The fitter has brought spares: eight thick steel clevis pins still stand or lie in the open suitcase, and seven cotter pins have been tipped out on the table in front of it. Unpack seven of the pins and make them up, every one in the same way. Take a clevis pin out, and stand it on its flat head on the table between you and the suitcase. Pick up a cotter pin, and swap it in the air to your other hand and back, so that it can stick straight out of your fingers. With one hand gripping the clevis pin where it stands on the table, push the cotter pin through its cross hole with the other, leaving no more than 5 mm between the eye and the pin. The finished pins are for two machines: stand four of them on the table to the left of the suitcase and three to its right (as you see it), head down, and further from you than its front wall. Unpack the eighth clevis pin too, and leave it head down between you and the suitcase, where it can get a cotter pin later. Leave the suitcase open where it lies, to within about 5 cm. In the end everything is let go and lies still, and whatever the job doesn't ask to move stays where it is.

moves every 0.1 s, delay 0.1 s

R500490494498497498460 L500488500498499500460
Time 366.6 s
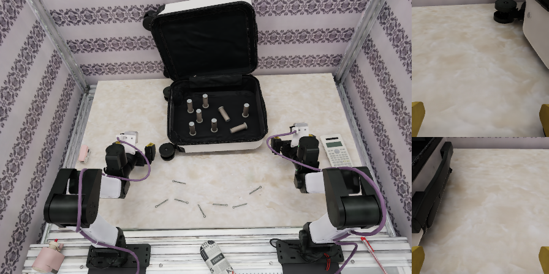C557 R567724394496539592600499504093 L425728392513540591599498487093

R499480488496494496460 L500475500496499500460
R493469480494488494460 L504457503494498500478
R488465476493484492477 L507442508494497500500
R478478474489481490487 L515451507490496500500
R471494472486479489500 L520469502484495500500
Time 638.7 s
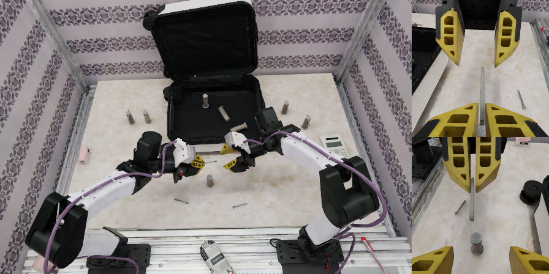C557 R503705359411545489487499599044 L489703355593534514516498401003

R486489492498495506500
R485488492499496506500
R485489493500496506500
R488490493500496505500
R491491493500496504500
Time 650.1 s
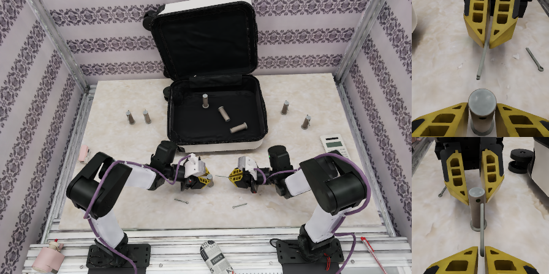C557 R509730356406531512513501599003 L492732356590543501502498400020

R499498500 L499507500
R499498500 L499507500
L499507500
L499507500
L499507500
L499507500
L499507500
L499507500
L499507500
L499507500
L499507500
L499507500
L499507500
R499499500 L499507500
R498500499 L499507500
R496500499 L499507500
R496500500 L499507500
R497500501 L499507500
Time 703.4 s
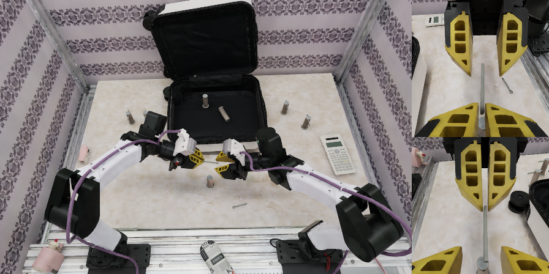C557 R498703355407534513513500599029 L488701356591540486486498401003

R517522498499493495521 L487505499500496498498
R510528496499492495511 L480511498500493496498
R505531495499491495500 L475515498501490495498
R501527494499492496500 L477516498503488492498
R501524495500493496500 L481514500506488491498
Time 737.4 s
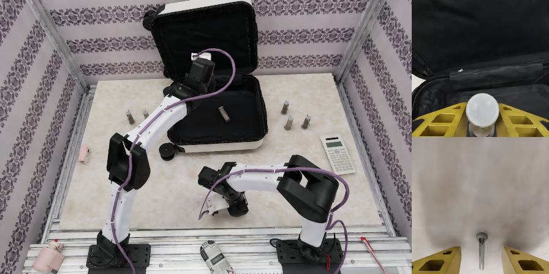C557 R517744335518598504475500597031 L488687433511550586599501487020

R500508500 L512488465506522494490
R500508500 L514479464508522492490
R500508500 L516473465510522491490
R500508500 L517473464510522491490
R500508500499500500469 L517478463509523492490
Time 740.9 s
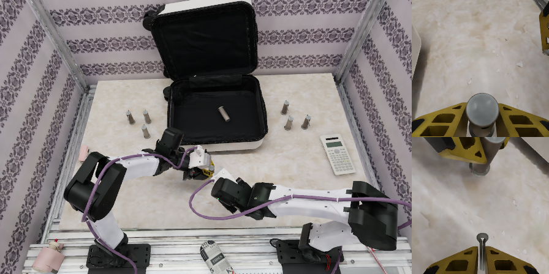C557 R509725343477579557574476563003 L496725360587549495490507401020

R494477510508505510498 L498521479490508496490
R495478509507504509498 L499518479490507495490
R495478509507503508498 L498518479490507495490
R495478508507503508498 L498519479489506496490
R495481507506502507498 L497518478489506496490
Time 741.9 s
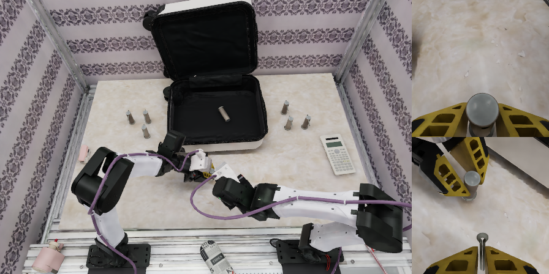C557 R508719345474572564580479557003 L496731360586550493488507401020

R498498500 L497517478489505497490
R498498500 L497515478489505496490
R498498500 L497514479489505496490
R498498500 L496515478488505497490
R498498500 L496515478488505497490
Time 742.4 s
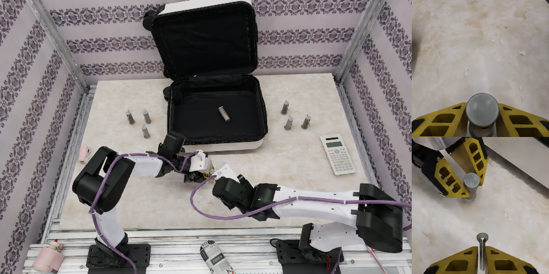C557 R508719345474572564579479557003 L496732360587550493488507401020

R498498500 L497512479489505497490
R498499500 L499505484491504497490
L499505486492503499490
L498505489494502500490
L498505492495501501490
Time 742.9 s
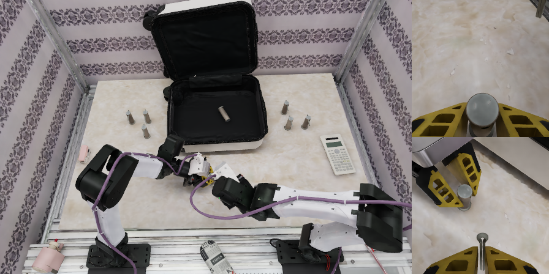C557 R507718345473572564580479557003 L496734356588546487484502401020

L498505494496500502490
L498505496497500502490
L498505497497499502490
L498504497497499502490
L498504497498499502490
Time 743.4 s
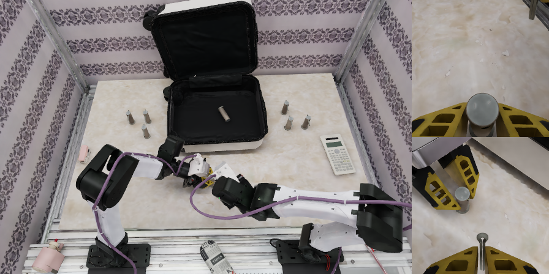C557 R507718345473572564580479557003 L496734355588544485484500401020

L498504498
L498504499
L498504500
L498504500
L498503500
L498503500
L498503500
L499503500
R499499501499502504498 L499502500500500502532
R498497502499504508498 L500501500500500502532
R496495503499506515498 L500501500500499502525
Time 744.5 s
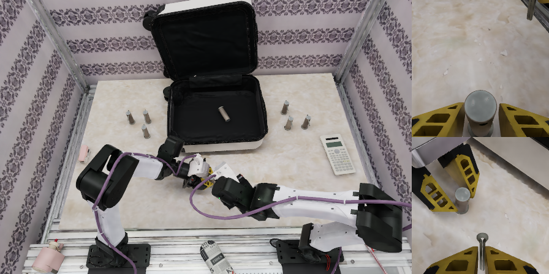C557 R507719345473572564580479557003 L495735354588545484484497401038

R495494504498509521498 L503496505
R496493505497510525498 L504490506504500499500
R497495504497511527498 L505484507504500498500
R498495506497512529498 L506478508505501497500
R496494506496513530498 L506472509506501497500
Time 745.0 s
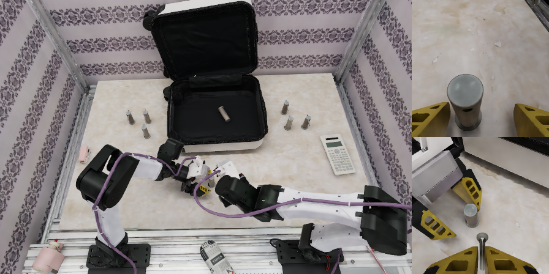C557 R504716346464566566587498550003 L493738352586548483485491402050

R496492507496513530498 L506463511507500496500
R495490507497513531498 L507454513509500494500
R496490507497513531498 L505447514510498493494
R496490507497513531498 L503445514510497492494
R496488508498513532498 L499444513509495491500
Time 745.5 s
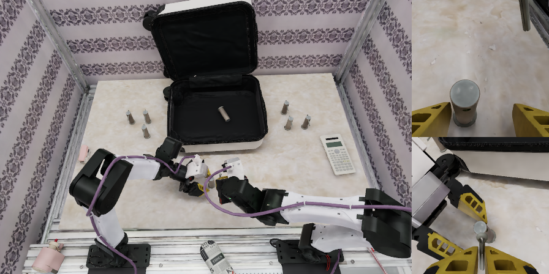C557 R501715348454556570589527537003 L492732351586549483486490401047

R497487509498513532498 L495446512508493491500
R499488509498513532498 L489449509506490491500
R499488510499514531498 L485451506505488491500
R500489510499515531498 L483452507505487490500
R500491510498515530498 L484450509507487490500
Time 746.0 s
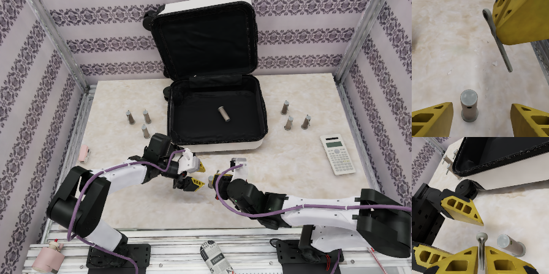C557 R498711350447541574579557525003 L487720351589545494498492400045

R501490509498515530498 L488452512508488490500
R501489508498514530498 L492453513510489490500
R501489507499514531498 L498458514510490491500
R503490507498514530498 L502461514510491492500
R503490507498514530498 L506464515511493493500
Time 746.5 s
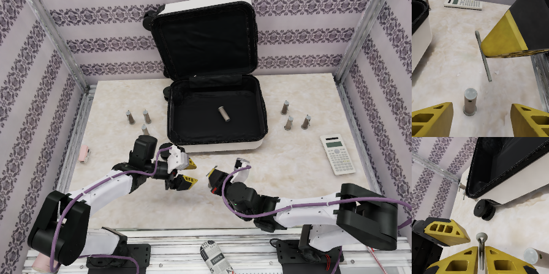C557 R495708353448526582560579512003 L482711351592540506511489401045

R504489507498514531498 L509467515512494494500
R505489507499514531498 L510469514513496494500
R505489506499513531498 L510470512513497494500
R506488506499513531498 L510471512513498494500
R506486506499513530498 L509471512513499495500
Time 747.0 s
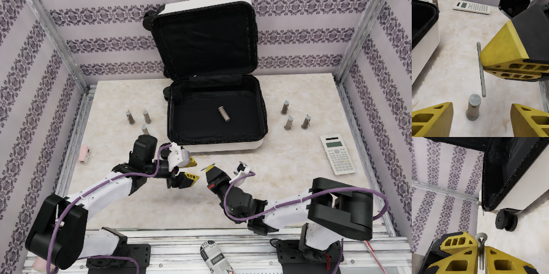C557 R493706355455513588533594503003 L483709352591539510517487402045

R505486506499512527498 L510472512514499495500
R504485506499510525498 L510472512514499495500
R504486504500507519498 L511471513513499494500
R505490502500505513498 L511471514513499494500
R505494501500503508498 L511472514513499494500
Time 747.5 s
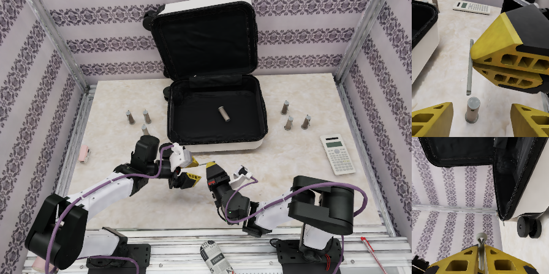C557 R492704357463504593509600500003 L485709352591539511517487402045

R504497501500502505498 L512472514513499494500
R503498501500501504498 L511473514513499495500
R502499500500501503498 L509473514513499495500
R502500500 L508473515513499495500
R502501500 L508473515512500494500
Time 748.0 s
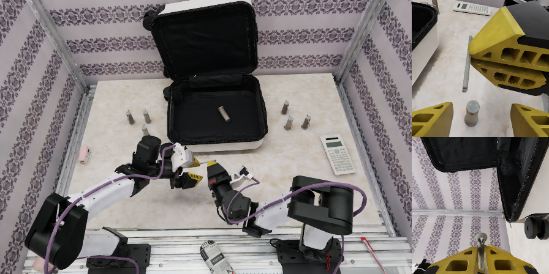C557 R493702357464501593503600500003 L486709352591539511517488402045

R501502500 L508472514512500494500
R501502500 L508472514513500494500
R501502500 L507472513512500494500
R501502500 L506476511511500495500
R501502500 L504483507508500497500
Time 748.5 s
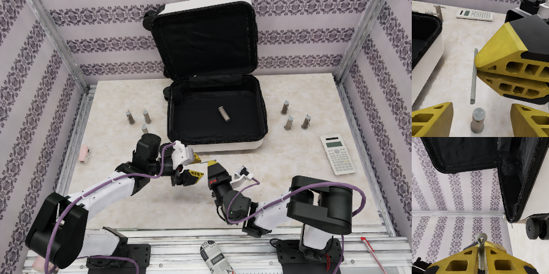C557 R493702357465501594502600500003 L487706354592536513517493402045

R501502500 L502490503504500498500
R501502500 L501495501
R501502500 L500497500
R501502500 L499498499
R501502500
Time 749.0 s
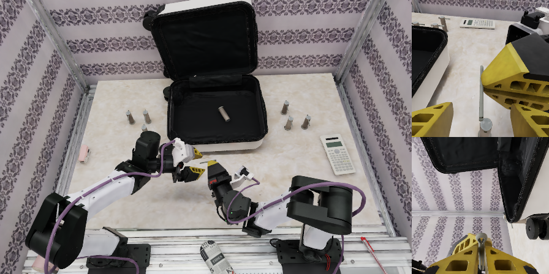C557 R493702357465501594502600500003 L488703356593533515517497401045

R501502500
R501502500
R501502499
R501502499
hold
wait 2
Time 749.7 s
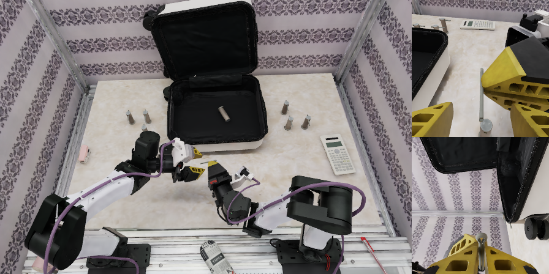C557 R493702357465501594503600500003 L488702356593533515517498401045

hold
hold
L500501500500500501460
L500502500500500501460
L500502500500500501477
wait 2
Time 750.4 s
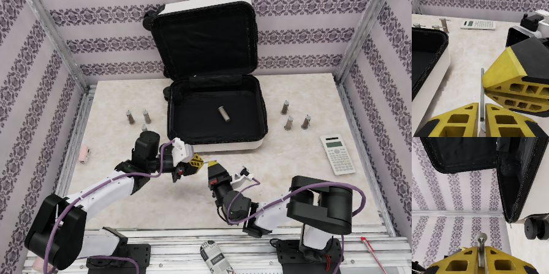C557 R493702357465501593503600500003 L488702356593533516517498402003

hold
hold
R500500500500500500528
R500500500500500500528
R500500500500500500519
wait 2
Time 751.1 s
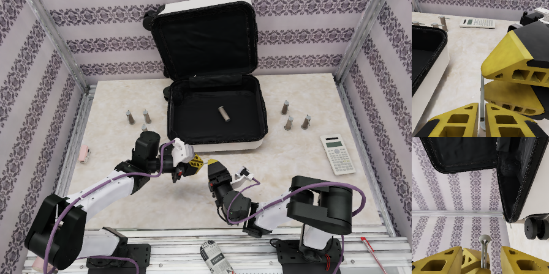C557 R493702357465501593503600499029 L488702355593534515517497402003

hold
R504500497500500499500
R507500494
R511499492501498494500
R513495492502497491500
R512493494504495485500
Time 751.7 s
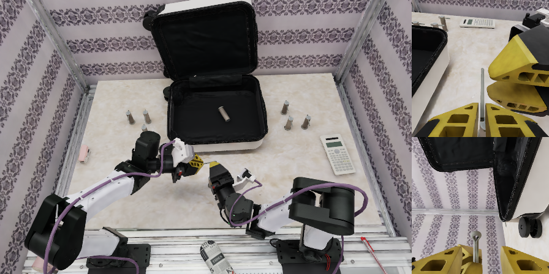C557 R496704355464503593506600499029 L488703355593534515517497401003

R508497496504493479500
R505502497504491474500
R504505499504489471500
R505507500504488469500
R504508500504488468500
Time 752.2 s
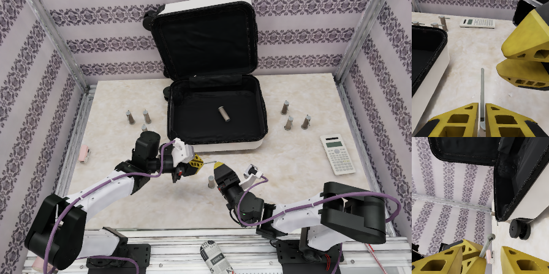C557 R500700353458506591526596506029 L488703355593534515517497402003

R504510498504486468500
R504511497504486468500
R504510497503485468500
R504510497503484469500
R503508498503484470500
